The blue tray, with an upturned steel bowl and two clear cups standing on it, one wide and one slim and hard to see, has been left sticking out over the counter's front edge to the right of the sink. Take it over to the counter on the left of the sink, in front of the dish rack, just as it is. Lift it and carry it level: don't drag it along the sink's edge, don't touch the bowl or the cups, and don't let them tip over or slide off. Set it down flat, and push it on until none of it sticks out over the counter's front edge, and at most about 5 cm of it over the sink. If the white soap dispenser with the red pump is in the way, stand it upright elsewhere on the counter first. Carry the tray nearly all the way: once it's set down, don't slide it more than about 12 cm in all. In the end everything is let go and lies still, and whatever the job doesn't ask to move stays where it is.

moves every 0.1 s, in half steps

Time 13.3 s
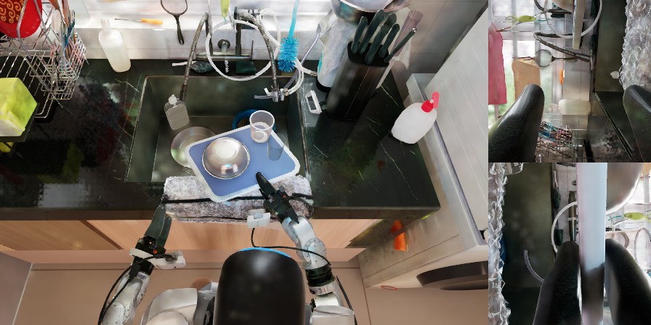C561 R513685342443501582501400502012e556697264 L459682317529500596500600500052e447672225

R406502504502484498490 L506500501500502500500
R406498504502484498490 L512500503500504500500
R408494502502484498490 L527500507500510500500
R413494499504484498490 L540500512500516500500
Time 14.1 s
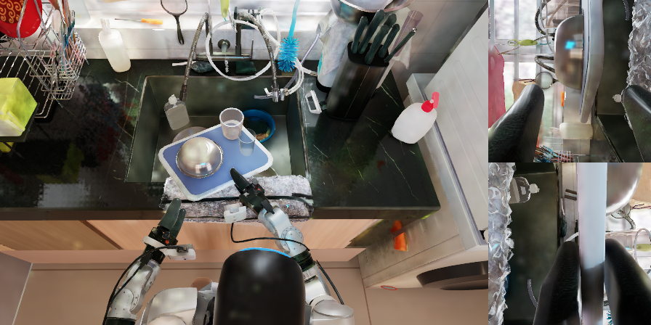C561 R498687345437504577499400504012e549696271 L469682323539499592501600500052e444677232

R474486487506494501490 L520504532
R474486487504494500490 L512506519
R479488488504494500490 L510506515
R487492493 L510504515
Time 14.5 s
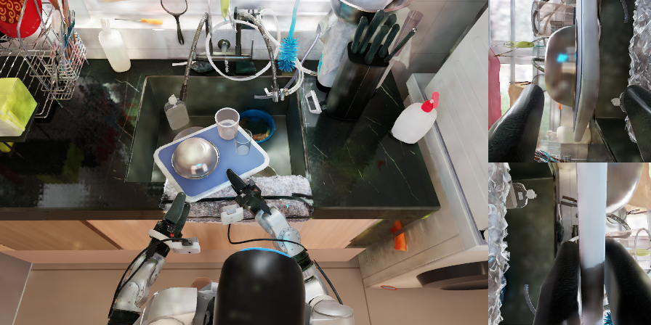C561 R495686344435502576500400503012e548696272 L471682327539500592501600499052e444680236

R494496499 L510502517
R498496500 L508502517
L508502517
L510500517
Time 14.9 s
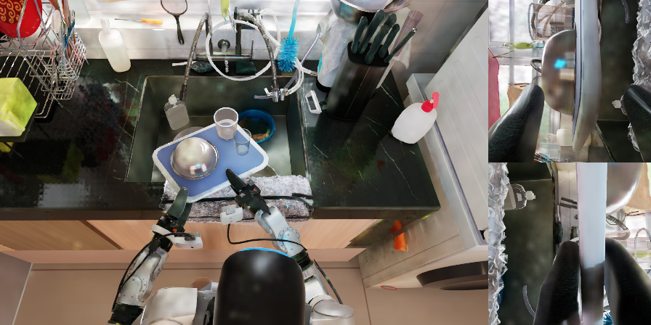C561 R495686344435502576500400502012e548696272 L472682330539500592501600499052e444682238

L509500513
L505500508
L502500504
hold
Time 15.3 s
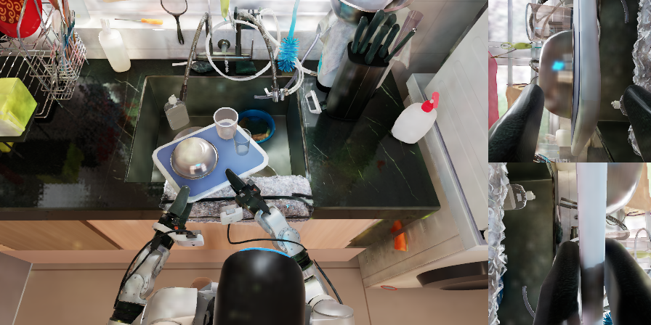C561 R495685344435502576500400502012e548696272 L473683331539501592501600499052e444683240

L504498502
L504498502
hold
hold
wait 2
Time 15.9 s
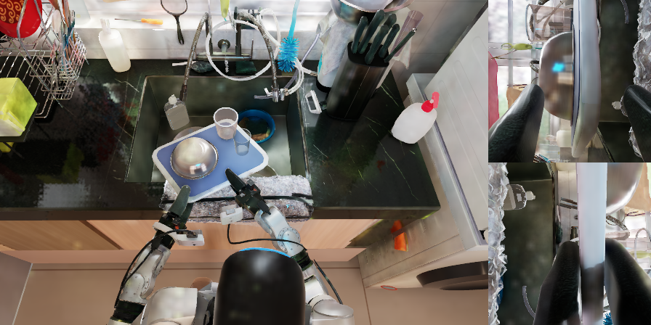C561 R495685344435502576500400502012e548696272 L473683331539501592500600499052e444683240

L502500504500500500460
L505500506500500500460
L504500504500500500463
L502502502498500500482
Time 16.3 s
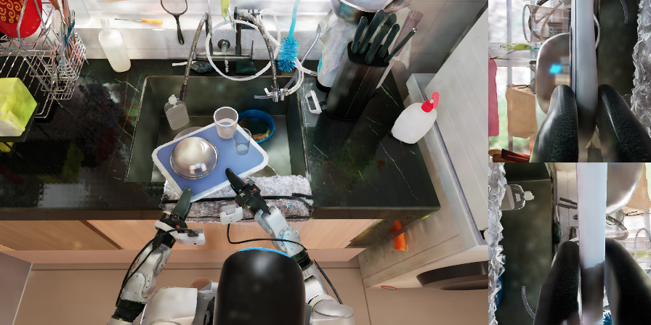C561 R495685344435501576500400501012e548696272 L473683331539501592500600499012e444683241

L502498500500500500489
L502498500500500500489
L500498500500500500489
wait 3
R500502498500500500536
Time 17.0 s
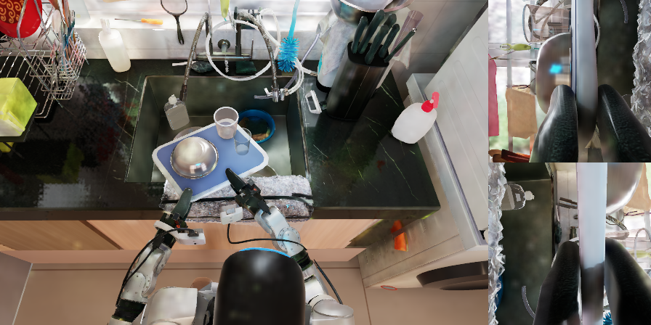C561 R495685344435501576500400502012e548696272 L473683332539501592500600499012e444683241

R500502498500500500536
R500504500498500498527
R500510500496500496508 L500490500506502497490
R502512500 L502488502508502497490
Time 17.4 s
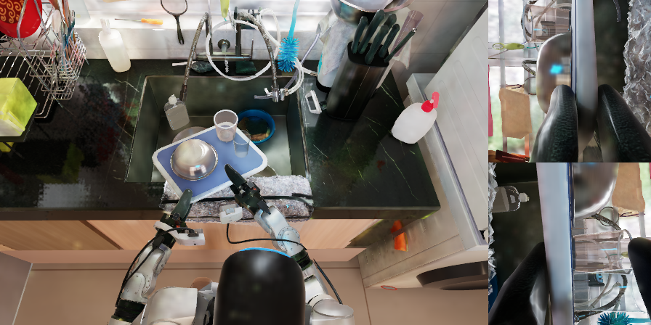C561 R494684344434499576501400500046e547696272 L473685331539505592499600496012e444683241

R502512500 L502488502506502497490
R502510502 L500488502
R508510497 L500492500
R511508491 L500494500
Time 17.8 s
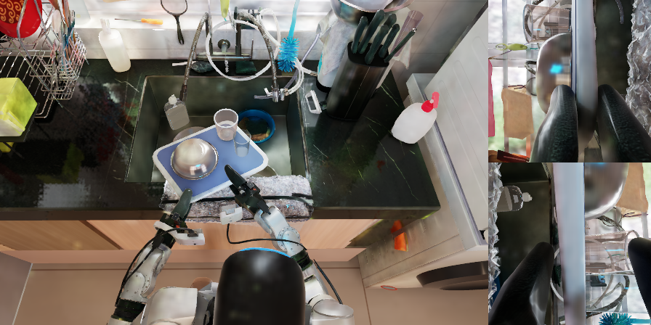C561 R494684344434500576500400501046e548696272 L473684331539503592500600497012e444683241

R522504478 L500494500
R531500467
R543498455 L496498500502496500490
R551496450 L490500499500494500490
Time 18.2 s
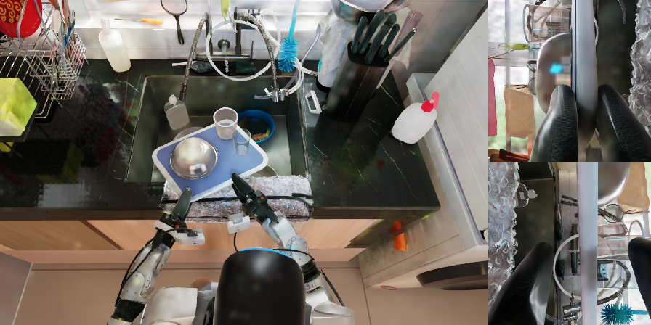C561 R500685337435502576500400502046e552698265 L473683331539502592500600498012e445683240

R564494459502510502500 L475506497500486502490
R575494472502520502500 L463510496500480502490
R565494485500520502500 L465508496500482502490
R570494494500522500500 L463508496500480502490
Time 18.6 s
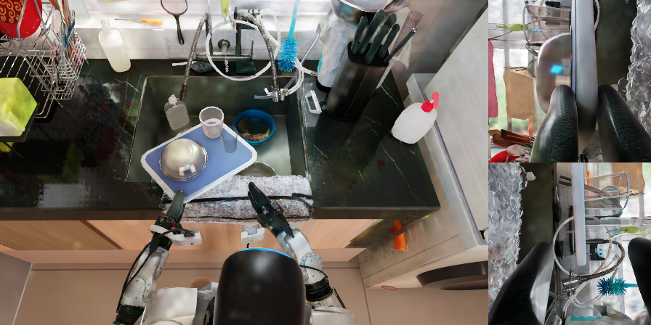C561 R511685332441501581501400501046e556699256 L467684331529502596501600498012e447684238

R578498498500526498500 L459508494500478502490
R580502497498528500500 L457510495500476502490
R584500499500530500500 L451510493500474504490
R588500498500532498500 L451510493500474504490
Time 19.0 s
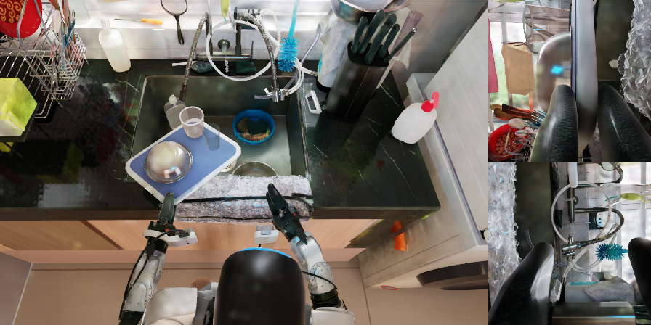C561 R524685331454501589501400502046e558699250 L460686330516502599501600498012e450684235

R584500497500530498500 L455510493500476502490
R556498498500520500500 L447512492500472502490
R528500499500510500500 L438516489500468504490
R512502499 L430518487498464504490
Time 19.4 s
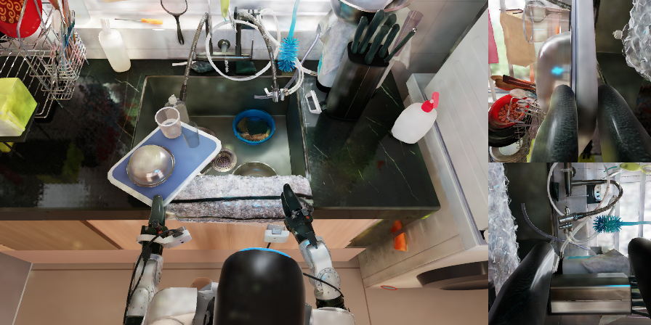C561 R532684331463501593501400501046e559698247 L451687329499500600503600500012e453686233

R508506499 L426520488498462504490
R506506499 L428518488498462504490
R506506499 L430518487496464504490
R506506499 L430516487496464504490
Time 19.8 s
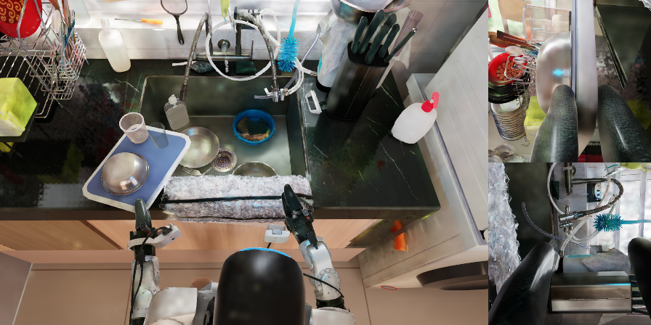C561 R532684331464501593501400501046e559698247 L440689327479500598503600500012e457688233

R504504500 L430518487496464504490
L430522487496462504490
L430520485497464506490
L436526487497466506490
